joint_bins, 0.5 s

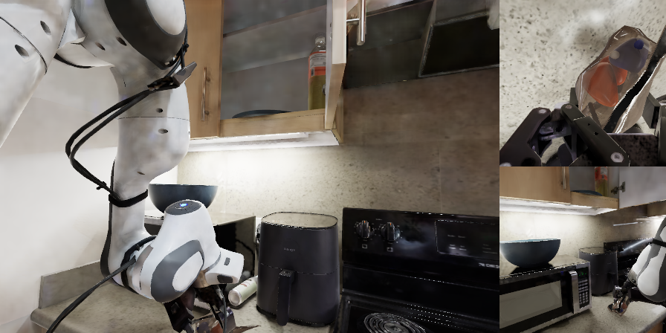R joints -7 17 8 -152 8 200 28, 534 -12 70, 49 -1 -87, 50 82 27, 63. Camera -30 -301 413, 93 37 7, 37 -93 3

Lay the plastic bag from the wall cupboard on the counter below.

129 128 126 128 126 128 130 67
